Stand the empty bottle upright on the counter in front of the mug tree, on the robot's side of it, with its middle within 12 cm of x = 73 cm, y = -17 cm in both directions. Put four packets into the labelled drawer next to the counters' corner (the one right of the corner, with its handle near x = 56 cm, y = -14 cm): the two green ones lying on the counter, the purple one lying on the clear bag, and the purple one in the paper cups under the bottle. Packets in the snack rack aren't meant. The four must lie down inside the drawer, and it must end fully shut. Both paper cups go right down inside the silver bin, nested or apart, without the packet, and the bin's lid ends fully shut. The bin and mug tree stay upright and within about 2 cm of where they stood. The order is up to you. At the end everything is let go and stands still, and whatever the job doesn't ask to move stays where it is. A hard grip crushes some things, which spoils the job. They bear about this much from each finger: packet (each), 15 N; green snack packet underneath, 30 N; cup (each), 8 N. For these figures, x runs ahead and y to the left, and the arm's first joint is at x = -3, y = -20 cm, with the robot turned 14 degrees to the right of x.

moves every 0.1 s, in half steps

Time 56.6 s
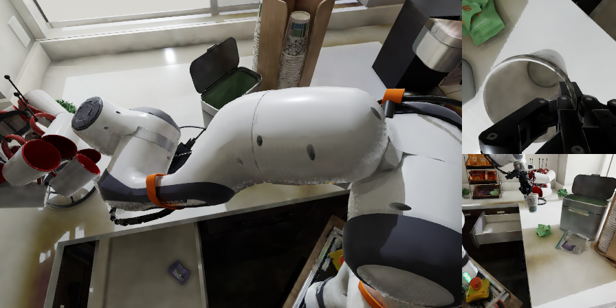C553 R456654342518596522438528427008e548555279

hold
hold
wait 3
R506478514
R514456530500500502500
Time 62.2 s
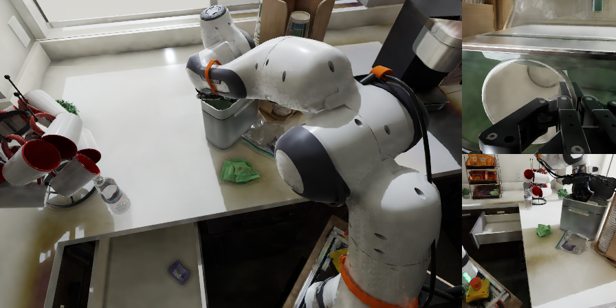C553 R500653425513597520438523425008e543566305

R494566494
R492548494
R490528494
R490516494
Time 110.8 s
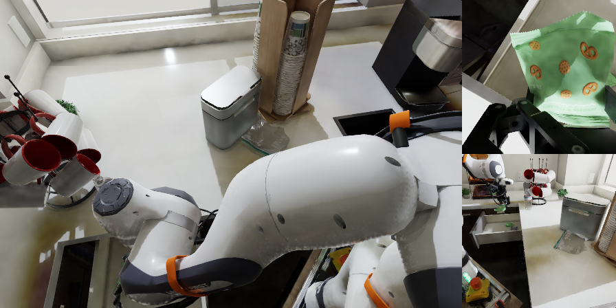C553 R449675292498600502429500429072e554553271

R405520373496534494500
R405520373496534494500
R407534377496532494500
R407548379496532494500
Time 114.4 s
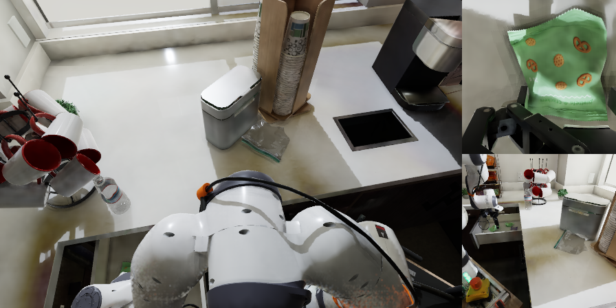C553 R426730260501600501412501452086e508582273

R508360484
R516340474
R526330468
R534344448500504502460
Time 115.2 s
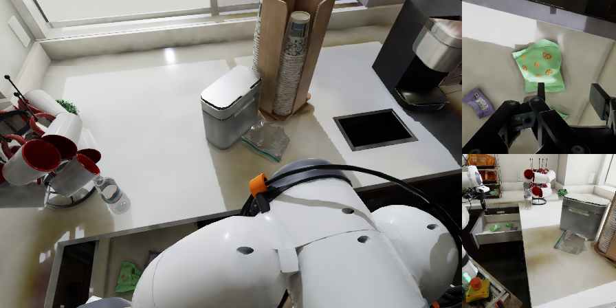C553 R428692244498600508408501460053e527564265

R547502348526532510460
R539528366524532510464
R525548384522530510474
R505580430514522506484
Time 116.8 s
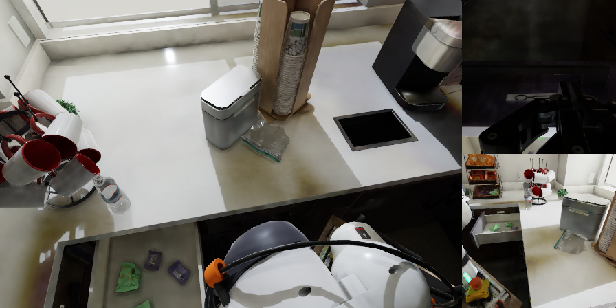C553 R436709217495597525402500481007e519573249

hold
hold
hold
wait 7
R498498522
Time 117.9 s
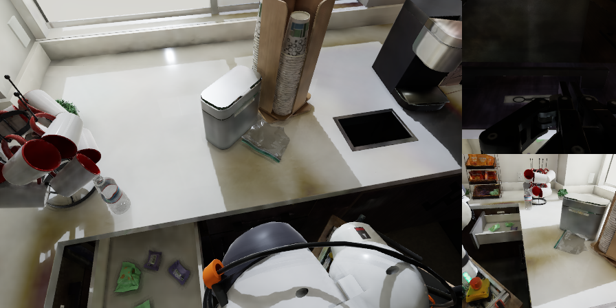C553 R436710217495597525402500481007e519573249

R494498544
R489498574502500500500
R487496594
R487496618504500500500
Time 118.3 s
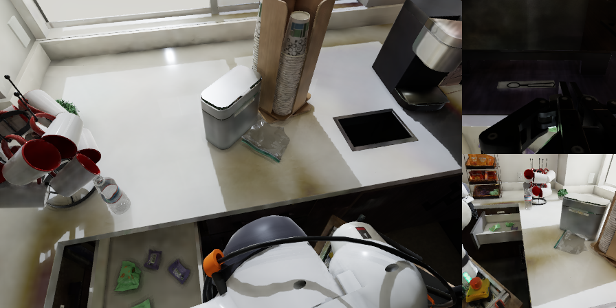C553 R433710225495597526402500481007e518573251

R485494644508500500500
R481494666510500500500
R479492678512500502500
R481492678510500502500
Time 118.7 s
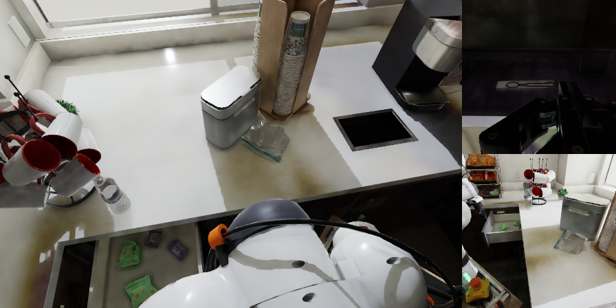C553 R429710245495595530402500481007e518572256

R481492672510500502500
R483490664510500502500
R485490658510500502500
R485492656510500502500
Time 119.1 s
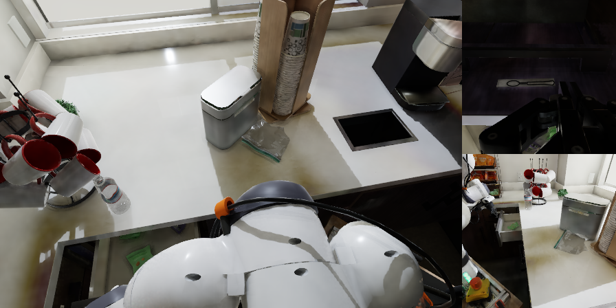C553 R425710266493594534402500481007e517572261

R485494654510500500500
R483496652510500500500
R481498652510500500500
R479502636508500500500
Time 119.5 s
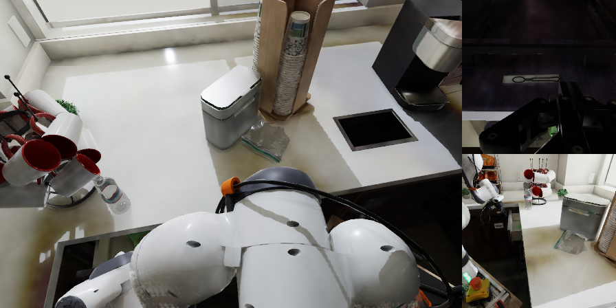C553 R422709290492592539402500481007e516573267

R477504622508500500500
R481506592
R483506568
R486506546
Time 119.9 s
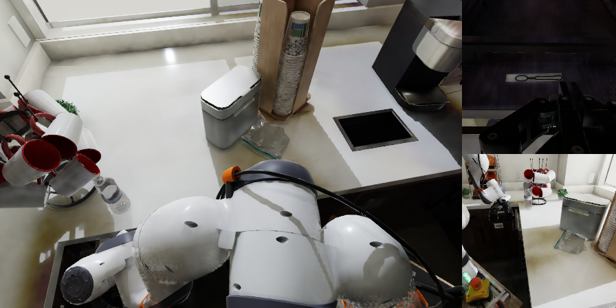C553 R420708303492591541402500481007e515574270

R488506536
R488506532
R488506534
R488506538
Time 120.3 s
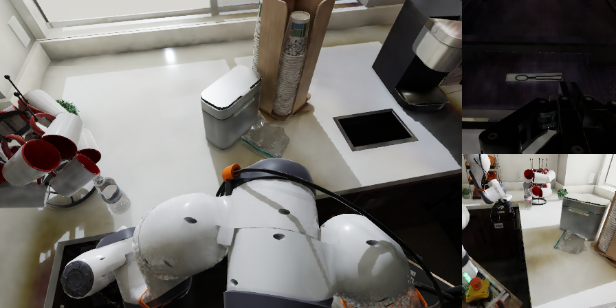C553 R419708306493591542402501481007e514575271

R486506542
R488506538
R488506530
R490506522
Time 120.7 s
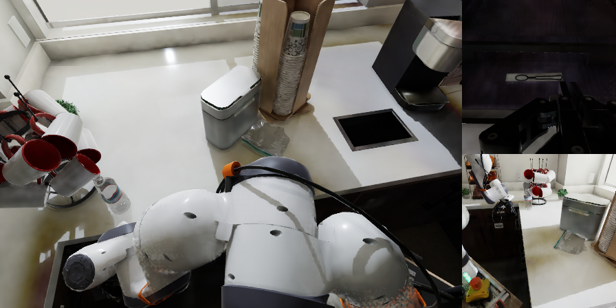C553 R419708309492591542402501481007e514575272

R492506516
R492506514
R492506512
R492506512
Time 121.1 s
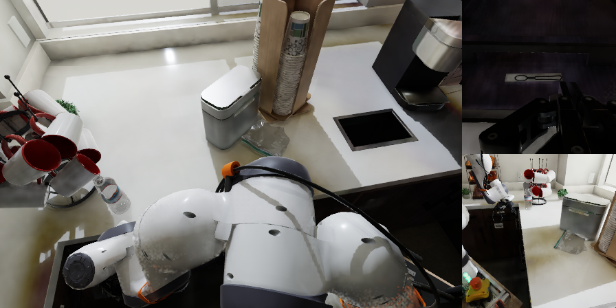C553 R418709310492591542402501481007e514576273

R494506510
R496504510
R498502510
R498500510
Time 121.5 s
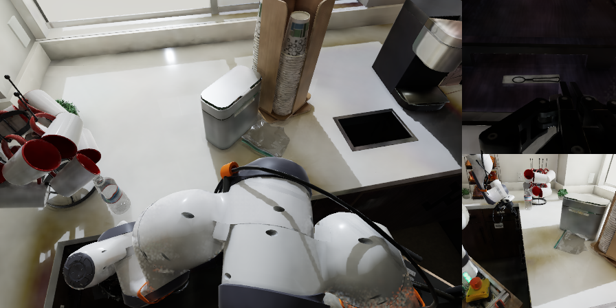C553 R418709309492591541402500481007e513576273

R500500510
R500500510
R500500510
R500500510
R500500510
R500500510
R500500510
R504492490
R506486470
R512466444500500500540
R519448418500500500540
R527420404500502498540
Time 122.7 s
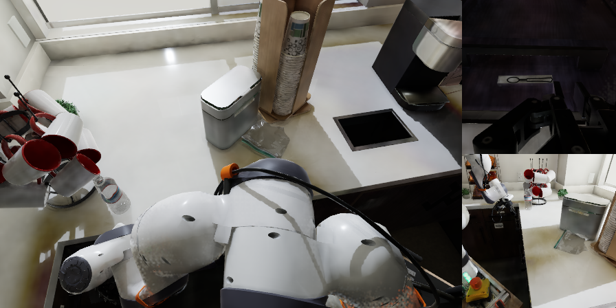C553 R416708307491591541402499479020e514576272

R537398402500504498540
R545394414498506498540
R551400426498506498540
R552420440498506496540
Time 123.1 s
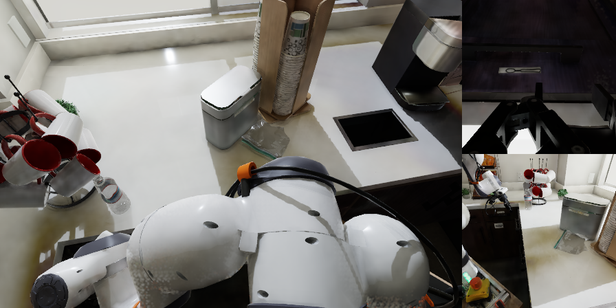C553 R415693297490590542402499479062e520569268

R552440448498506496531
R550464456496504496521
R546482462496504494512
R546492466496502494500
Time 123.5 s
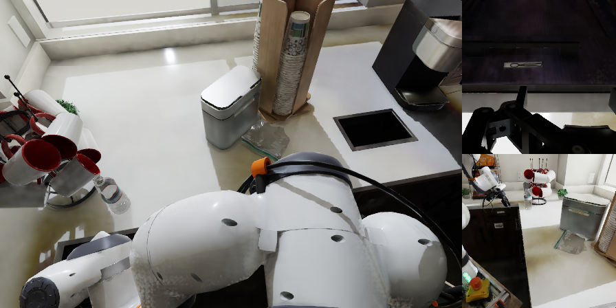C553 R416687295490590542402498480088e524566268

R542494468498502494500
R540494468498502494500
R540492468
R534490472
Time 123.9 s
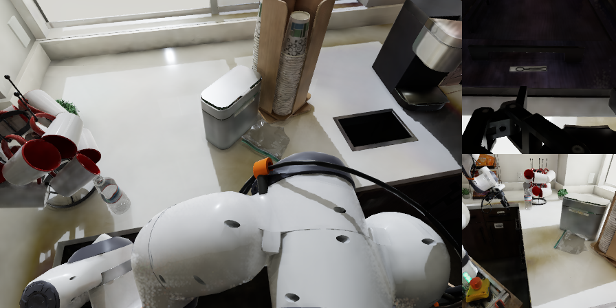C553 R419688293492590542402500480088e525566267

R524490480
R514494492
R506498500
R500502502
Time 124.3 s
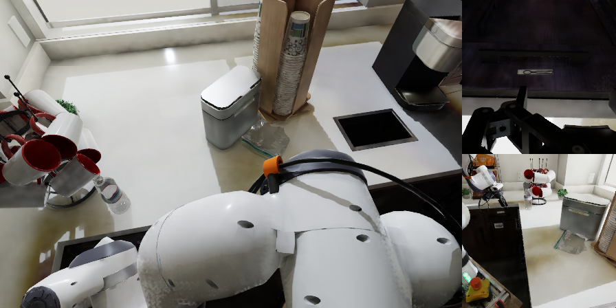C553 R422686291493591541402501480088e528564267

R496504502
R494504502
R494504502
R494504502
R494504502
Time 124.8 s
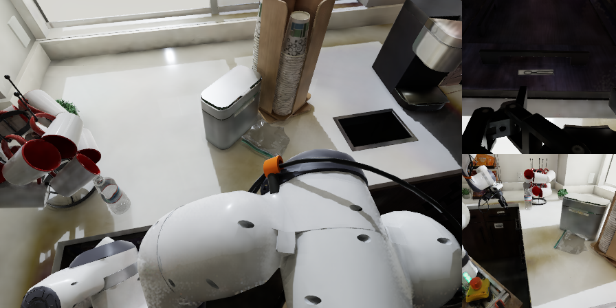C553 R422686291493591541402501481088e528564267

R494504502
R494504502
R494504502
R494504502
R494502502
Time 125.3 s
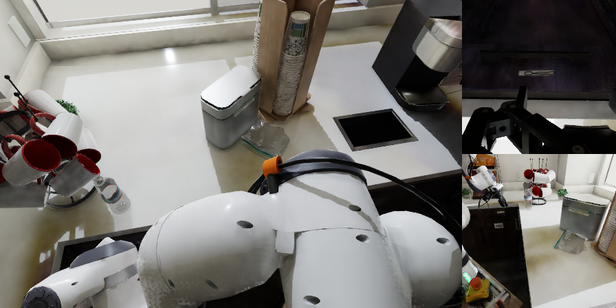C553 R422687291493591541402501481088e527564267

R492502502
R494500502
R494500502
R496500502
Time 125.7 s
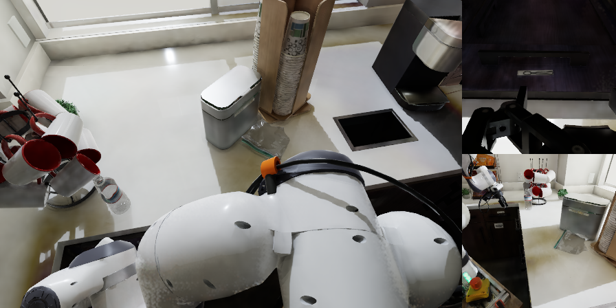C553 R422687291493591541402501481088e527564267

hold
hold
hold
hold
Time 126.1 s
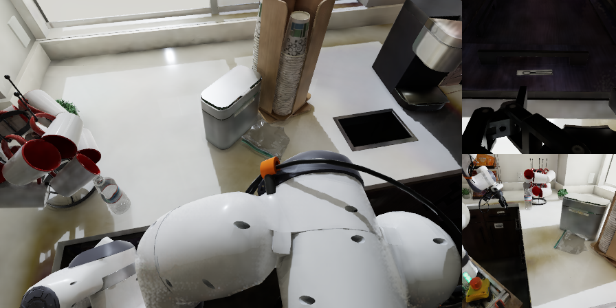C553 R421687291493591541402501481088e527564267

done
